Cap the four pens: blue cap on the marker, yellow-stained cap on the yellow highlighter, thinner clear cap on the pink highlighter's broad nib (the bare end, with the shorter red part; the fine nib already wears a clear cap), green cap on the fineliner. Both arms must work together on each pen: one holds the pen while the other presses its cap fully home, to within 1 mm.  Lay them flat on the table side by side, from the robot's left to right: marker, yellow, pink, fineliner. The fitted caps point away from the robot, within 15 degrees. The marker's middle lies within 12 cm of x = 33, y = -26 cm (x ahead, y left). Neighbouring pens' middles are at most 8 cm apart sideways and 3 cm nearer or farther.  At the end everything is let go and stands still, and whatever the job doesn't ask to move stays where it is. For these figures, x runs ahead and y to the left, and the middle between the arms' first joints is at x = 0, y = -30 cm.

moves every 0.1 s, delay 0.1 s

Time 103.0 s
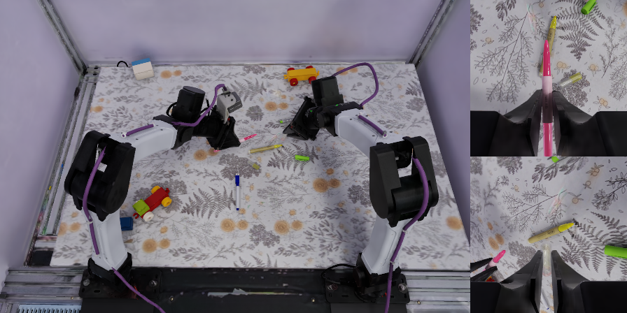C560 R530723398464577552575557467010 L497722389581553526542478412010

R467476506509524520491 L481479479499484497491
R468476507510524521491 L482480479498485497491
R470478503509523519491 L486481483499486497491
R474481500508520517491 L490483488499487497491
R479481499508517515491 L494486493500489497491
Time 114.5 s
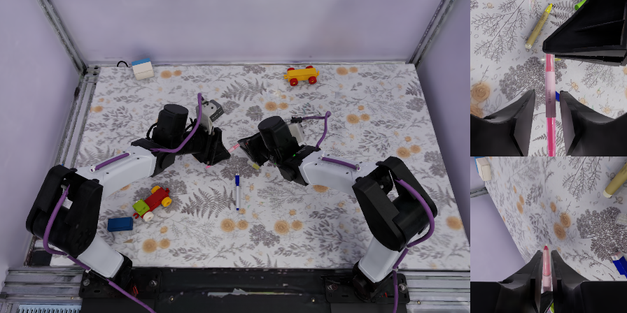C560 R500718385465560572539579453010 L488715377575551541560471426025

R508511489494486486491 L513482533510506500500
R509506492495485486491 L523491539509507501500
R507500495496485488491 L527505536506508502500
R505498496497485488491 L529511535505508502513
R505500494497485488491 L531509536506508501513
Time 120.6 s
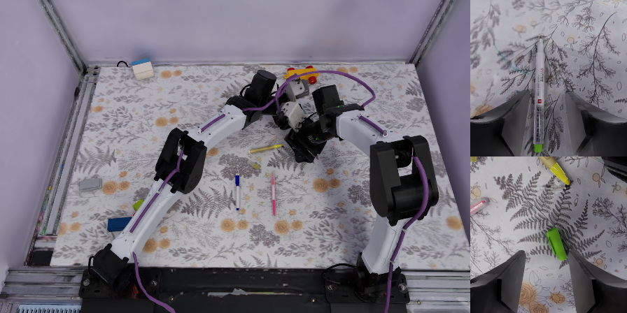C560 R541732385451584522547504588047 L545737419587544522525499403038

R498504501508475512500 L496507505500500499500
R496509500506480511500 L496510505
R495510500505484510500 L497511505
R494510499503489508500 L497510505
R493509498502493507500 L497506504
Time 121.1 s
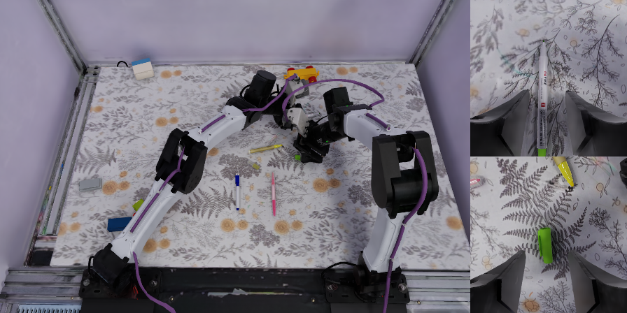C560 R543736386442580516525499597047 L546737421588543523525501403038

R494507498501496507500 L496503503
R494507496500497507500 L496500503
R495509494498498507500 L496500503
R495508493498499506500 L495503502
R493507496498499506500 L495503502
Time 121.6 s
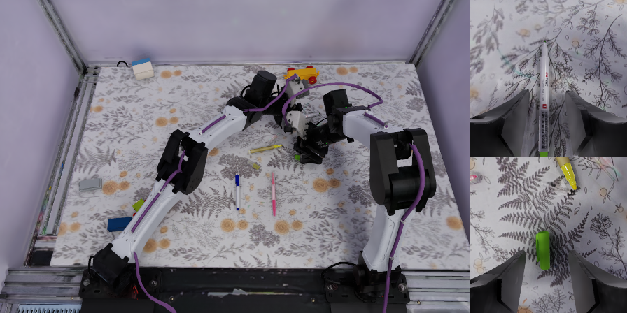C560 R543738386441579515521498598047 L546737421588542523525501403038

R491505498498499506500 L496504502
R491503500499499506500 L498503500
R492501499499499506500
R493497501500499507500 L501500498
R493496501500499507500 L501499499
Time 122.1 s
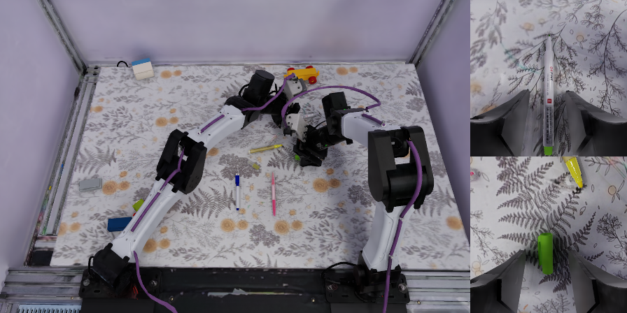C560 R543741386441579513521499598047 L545739422587543523525499403038

R493496501500499507500 L501499499
R493496501500499506500 L501499499
R493496501500499506500
R495497501501499504500
R497498501
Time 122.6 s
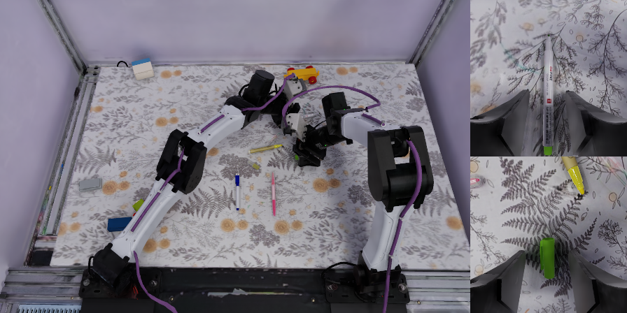C560 R541741385438577512520500598047 L545739422587543522525499403038

hold
hold
hold
hold
R502500499
R502501499
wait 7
R503504500500501500495 L504506498501500499494
R506509500500501500495 L508512497501501499494
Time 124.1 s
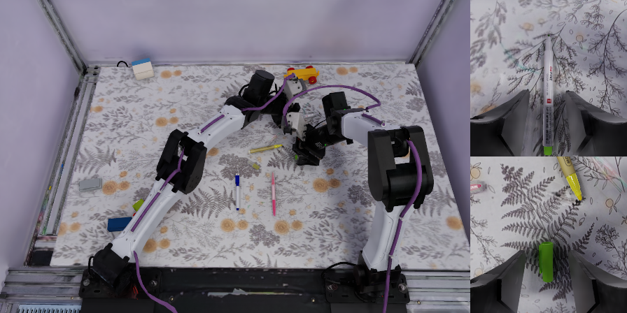C560 R540740386436576513519500598047 L545739422587543522525499403037

R505510500499501500481 L507514497501500499487
R503510499499501500484 L506513499501500499490
R500508499499500500461 L505513499501500500470
R499508498499500500471 L502514500500500500476
R500508493496500499483 L500516498498499502486
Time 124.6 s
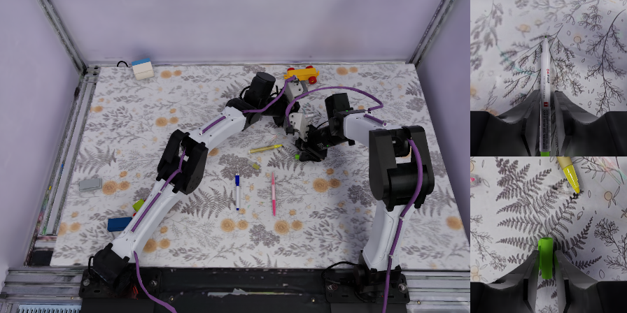C560 R542741386436575514521500598018 L546739421588542522524500403014

R501508488494500499488 L498517497496499502492
R499494493494504500487 L501496499497498499492
R497480498495507502487 L504475502497497496492
R496466503496514505490 L496458498495495492492
R494452509499519509490 L488442495492493489492
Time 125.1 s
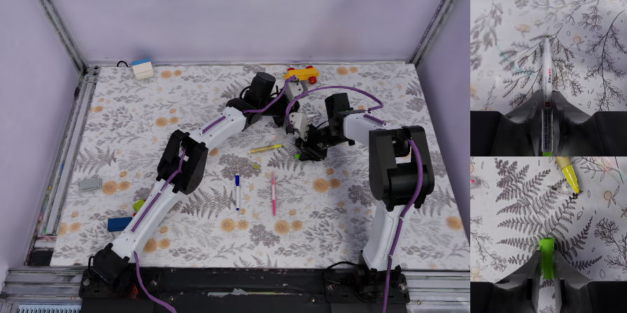C560 R542741386436575514523502597014 L546739421588542522525498403009

R491451513501521510490 L478440485491492488492
R489457513502521511490 L475437481492492487492
R487471508500519511490 L471442483494492486492
R488484504498519511490 L470452483494492486492
R488486505499519511490 L470462482493492487492
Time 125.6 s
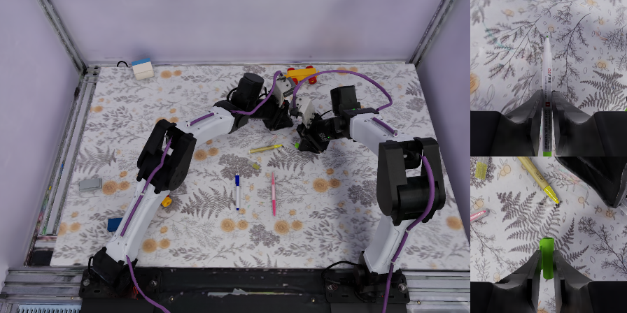C560 R540729388434570528544506590014 L537730410588541522532481407009

R489483507500519511490 L470469480492492488492
R488480510502519510490 L471469479492492489492
R488479512503519510490 L471467478492492488492
R488480511503518509490 L472465479493493488492
R490482511502519509490 L471465479493493488492
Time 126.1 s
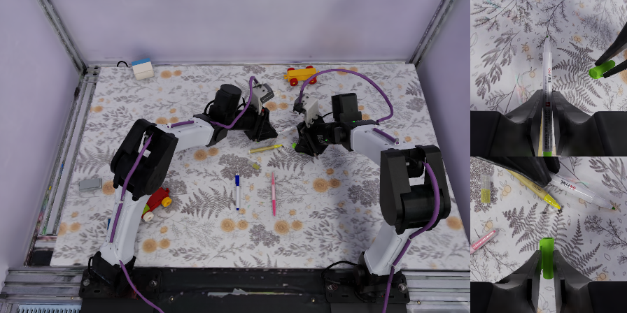C560 R538728388434564539561515578014 L524727399589539524539465415009

R490481512502520509490 L471467479493493488492
R491481512503520509490 L471471478492493489492
R491481511503520510490 L470473476492493489492
R491480512504520510490 L470474476491493490492
R491480512504520510490 L470476476491493490492
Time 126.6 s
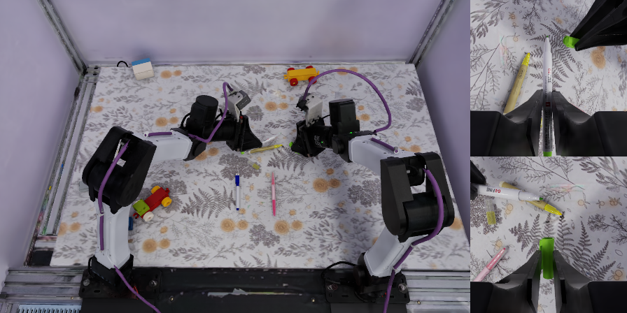C560 R536727388438561549573523565014 L513723389590536527542452423009

R491479513504520510490 L470476476491493490492
R491479513504521510490 L469477475491492490492
R492479513504521509490 L470480476491492491492
R492479512504523510490 L470479477490491490492
R492478513503525512490 L470479479490490489492
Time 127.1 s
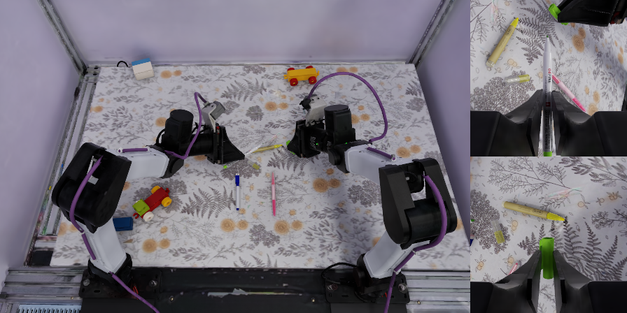C560 R533726388444557560582531548014 L500719377589533530545439435009

R492478513503528513490 L479484486490491490492
R492477513503530514490 L488488493492493492492
R492477513504531514490 L499490500495496494492
R493476513504531515490 L502494501497498496492
R494475514504531515490 L502495501499499497492
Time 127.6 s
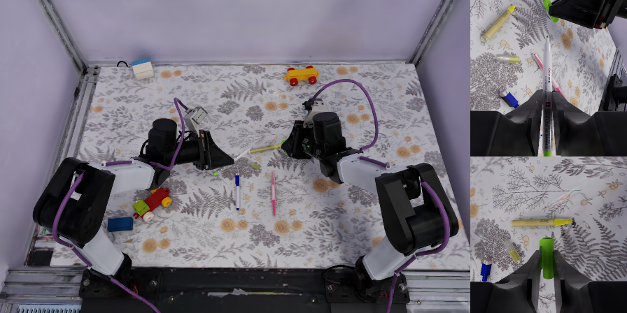C560 R530725388458555572589542520014 L492715371589530534545428447009

R496476514504532515490 L502495501
R496476512504532515490 L501496501
R496477511504532515490 L501496501
R497477510504532515490 L501496501
R498477510504533515490 L501496501
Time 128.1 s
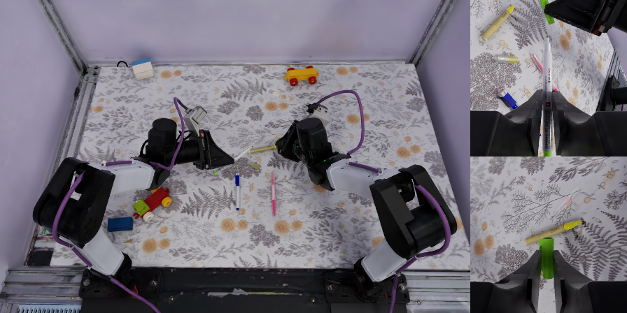C560 R526723389475553581585552492014 L493715371589530534544427448009

R498477510503533514490 L501497501
R498477510503533514490
R497476512503533514490
R498478511502534514490
R496483508502533512490
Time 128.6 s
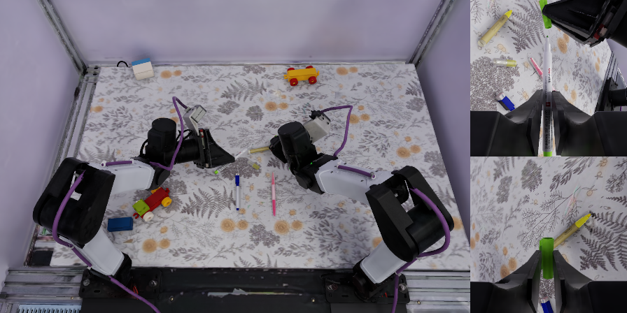C560 R523720389494552585570563466014 L493714371589528535543427447009

R494486504501531511490
R497490503502524508490
R499490502502518505490
R500490503503514503490
R497489504504511502490
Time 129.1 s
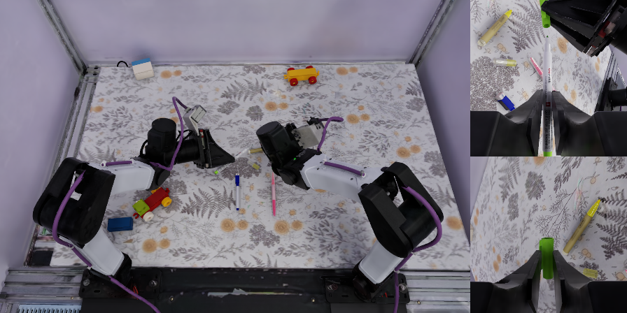C560 R520718389509555583552569449014 L493714371589528535543427447009

R492487503505509502490
R492488503505508502490
R494488504505507501490
R495488504505506501490
R495488504504505500490
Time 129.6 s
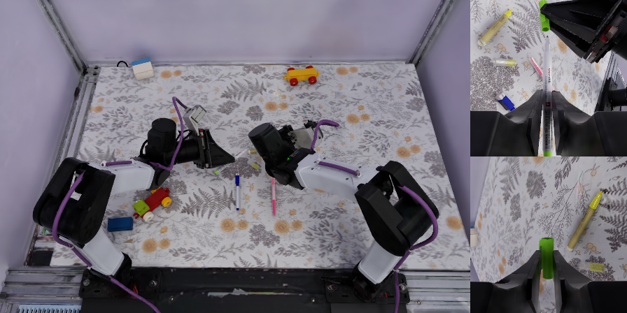C560 R517717388511555583548570447014 L493714371589528535543427447009

R496488504504505500490
R497488505504504500490
R499489506505504499490
R500490506505504499490
R500490506505504499490
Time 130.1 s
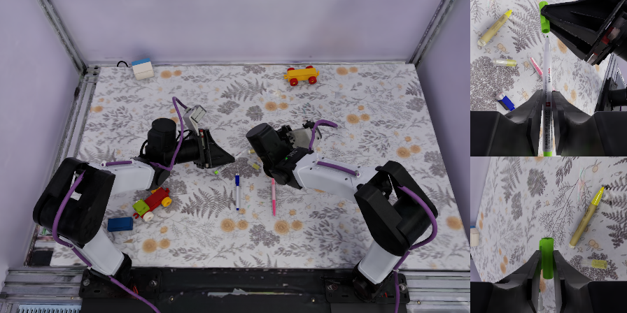C560 R516717388511555583547570447014 L493714371589528535543427447009

R500490506505504499490
R499490505504504500490
R499492504503503500490
R500495503
hold
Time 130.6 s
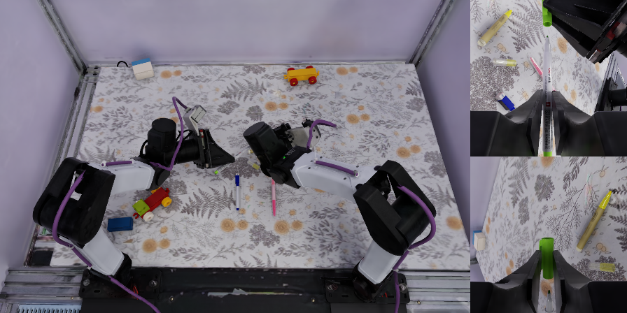C560 R516714389514552584546572448014 L493714371589528535543427447009

R501502499
R500502499
hold
hold
hold
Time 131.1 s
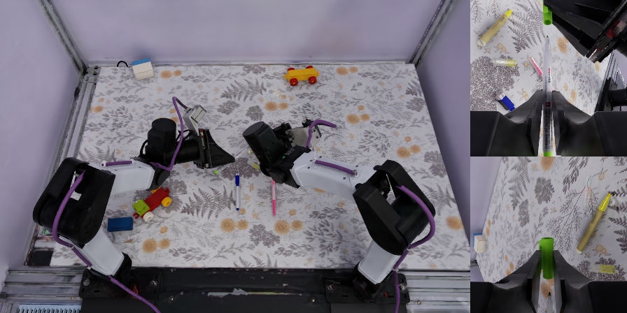C560 R516714389516551584546572448014 L493714371589528535543427447009

hold
R498501497500500500490
R497501495501502499490
R495501493
R495501494
R497501496500501499490
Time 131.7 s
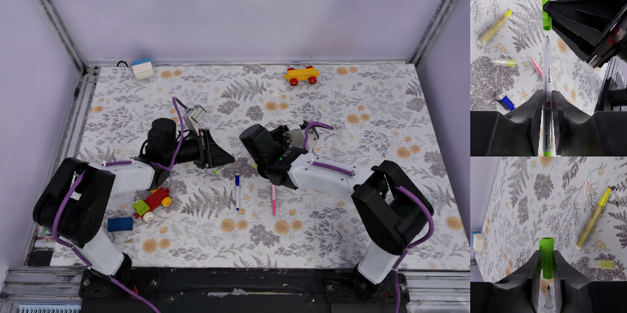C560 R514714388516551584546572448014 L493714371589528535543427447009

R499500498
R500500498
hold
hold
hold
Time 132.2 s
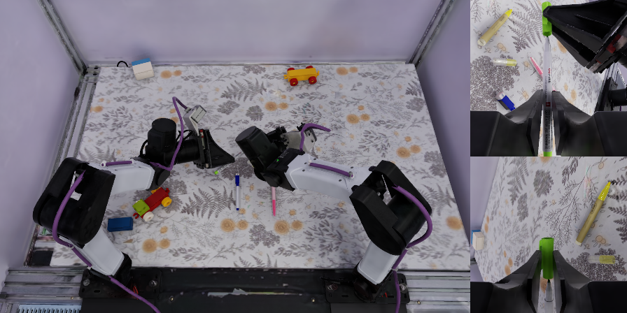C560 R513715387516551584546572447014 L493714371589528535543427447009

hold
hold
hold
hold
hold
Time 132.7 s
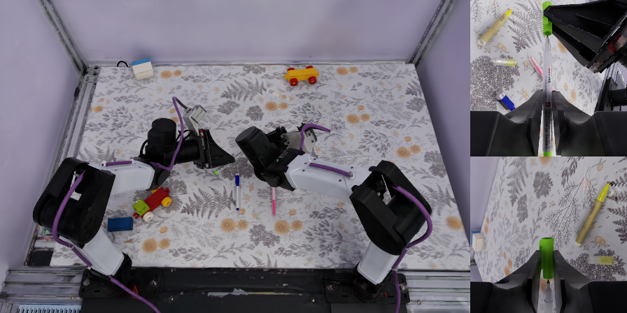C560 R514714387517551584546571447014 L493714371589528535543427447009

hold
R498500499
R497500498500499500490
R496500497
R496500497500498500490
R496500497
R496500498
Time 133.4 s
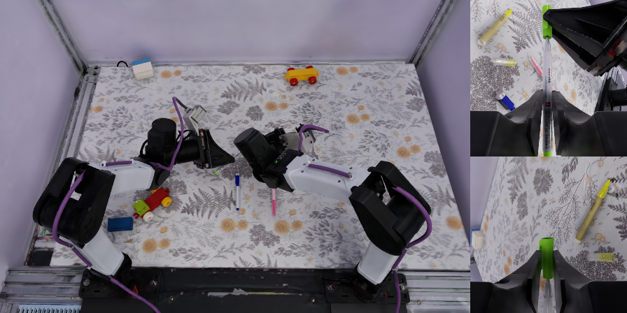C560 R512715386516551584547571448014 L493714371589528535543427447009

R497500498
R497500498500499500490
hold
hold
hold
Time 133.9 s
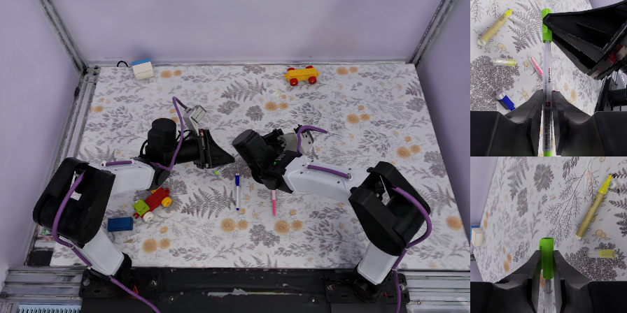C560 R511715385515551585547571448014 L493714371589528535543427447009

hold
R500500498500501500490
R499501496500503500490
R495501494499502501490 L500499502501500500492
R491502493498501502490 L500498503502499500492
R483503489497497504490 L501493507504498499492
R475503486496494505490 L502489510507497498492
R471503484496492506490 L502486513508497498492
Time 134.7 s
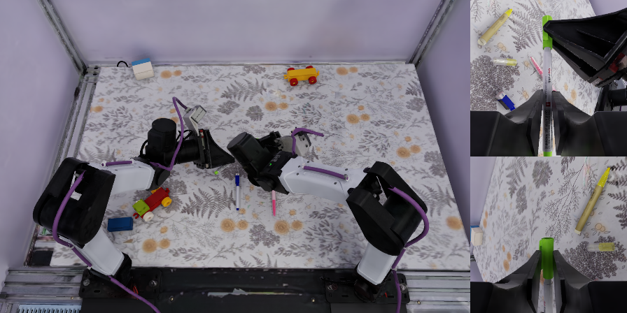C560 R510715383517552584546571447014 L493714371589528535543427448009

R467503482495489507490 L503483516510496498492
R468503483495489508490 L502482517510496497492
R472502486495490508490 L503482516510496497492
R474502487496491507490 L503483515509497497492
R476501488496491506490 L503484513508497498492
R482501491497493505490 L502487511507498498492
R486500494498495504490 L501489510506498498492
R489500496498496503490 L501491509505498499492
R491500497499497503490 L500492508504498499492
R492500497499497503490 L501492507504498499492
R494500498499498502490 L500494507503498499492
R497500500499499502490 L500495505502499499492
R499499501500500501490 L499497504
R502499502 L499498503501499500492
R502499502 L499499502
R502499502 L499499502
R501499502 L499498502
L499498502
L499499502
L499499502
L499498502
L499499502
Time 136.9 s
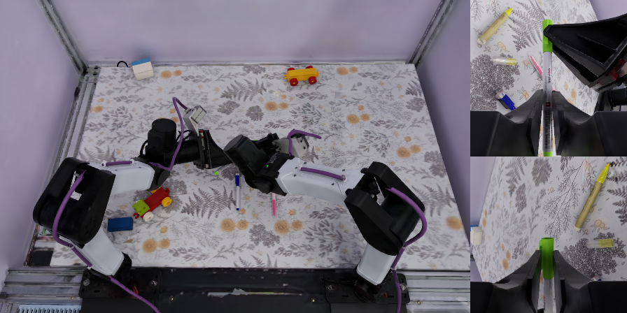C560 R508715382517551584547571447014 L493714371589528535543427448009

L499498502
L499499502
L499498502
L499499501
L500499501
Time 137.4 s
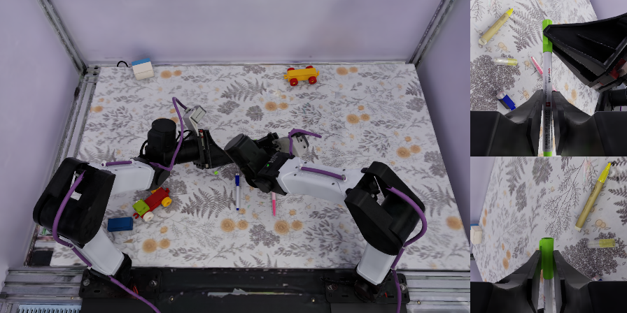C560 R508715383517551584547571447014 L493714371589528535544427448009

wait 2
R500501498499499498490
R499502497498497496490
R501502495496492492490
R504502494494488488490
R511500492492484485490
R517498490491481482490 L500498501
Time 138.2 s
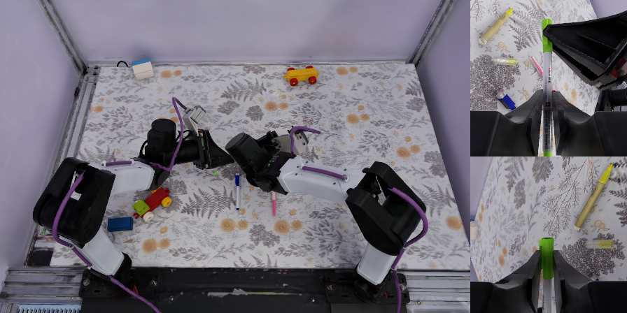C560 R508715383514552584552568449014 L493714371589528535543427448009

R523499488491479479490
R527502487490478476490 L498502502
R531508487490478473490 L496504503498498502492
R536514487490479470490 L493507506497496502492
R541523487490480468490 L492508507497495503492
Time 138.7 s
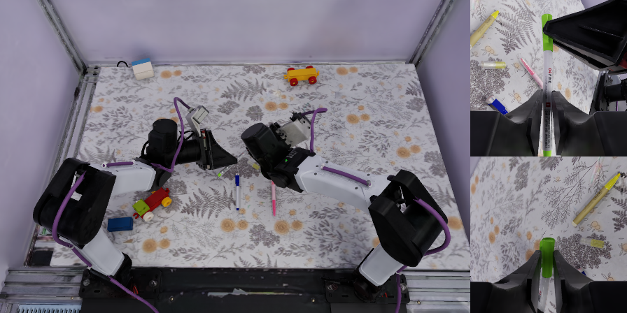C560 R510710382498555583568562460014 L495712369592524531538427443009

R546529486490480465490 L491508509497494503492
R552539486489481462490 L489509510496494503492
R557548485488481459490 L488509511496493503492
R557549486488487461490 L488509512496493503492
R557549485488493463490 L488509512496493503492
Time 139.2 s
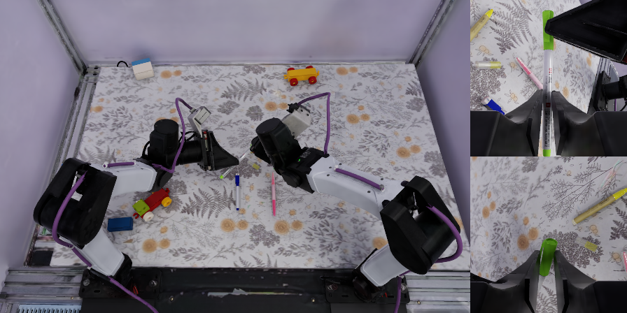C560 R510708381482554582581556481017 L496711368593524530537427443009

R557548485488498464490 L488509512497493503492
R558548484487501465490 L488509512497493503492
R559549484487503466490 L488508512497493503492
R559549484486503466490 L488508512497493503492
R559549484486504466490 L488508512497493503492
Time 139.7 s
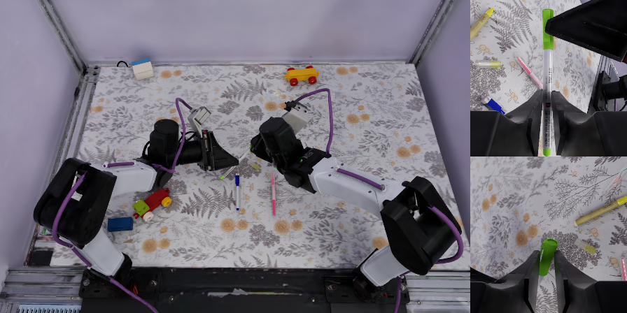C560 R509708381478553582583554487017 L496712368592524529537427443009

R559549484486504466490 L488508512497493503492
R559549484486504466490 L488508512497493503492
R559549484486504466490 L488508512497493503492
R560549484487504466490 L488508512497493503492
R559549484486504466490 L488508512497493503492
R560549484486504466490 L488508512497493503492
R500500500500500500490 L500500500500500500492
hold
R502502500
R504504499
R504505499499500497490
R505505499499500497490
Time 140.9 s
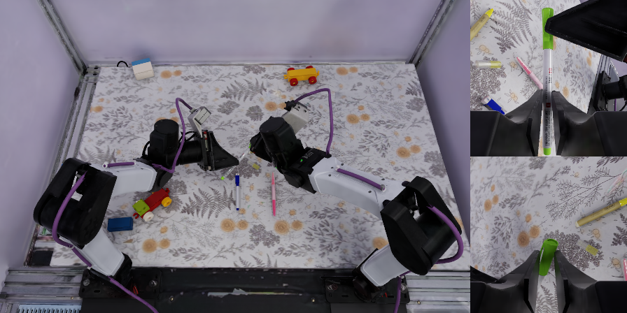C560 R509708382478552583582555487017 L496712368593524530537427443009

R505507497498499496514
R505508496497499495510
R508508491496495493509
R509505486495491492500
R518501490494486489500 L498504503499497502492
R525499495494483486500 L496508507498494504492
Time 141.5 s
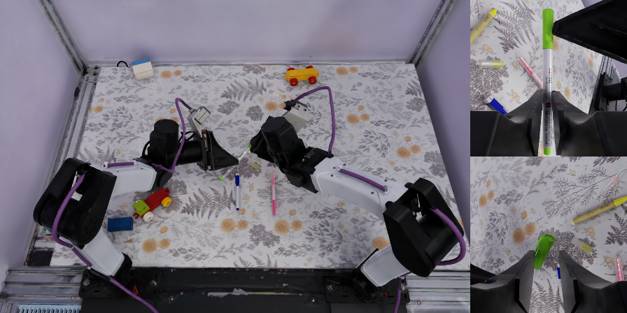C560 R511708380477554581585551490027 L495712369592525531539427444009

R530505505494481485500 L498511508499489508492
R530511512494480484500 L501512507500485511492
R517506511496483489500 L503509504501488510492
R514510514496482489511 L513508496502488512492
R513517515494481488511 L519509493503487515492
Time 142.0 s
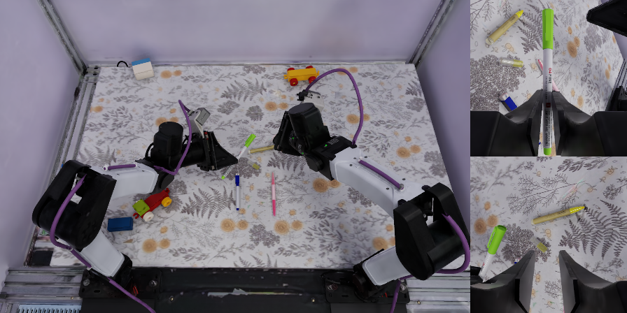C560 R526710383476563574594535500028 L495716371584534543553430452009

R509516513494483490509 L517508493502489513492
R515518517494484489500 L519508492503487515492
R518518518494482488500 L519507496503484515492
R512512516495485491500 L515502500504486512492
R517516518495484489500 L522499497504486512492
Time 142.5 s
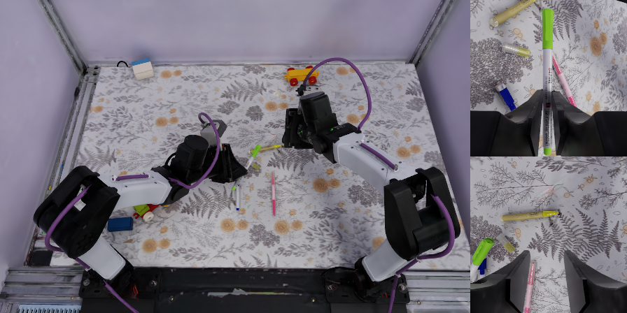C560 R534717389474572565597522514038 L502723366570549552571443458009

R518518516494483488500 L522502498504484514492
R512514514495485491500 L517502501503485512492
R517518516493485490500 L521508496502485514492
R520520516492484488500 L518515495501483516492
R514515515494486491500 L513512498501485514492
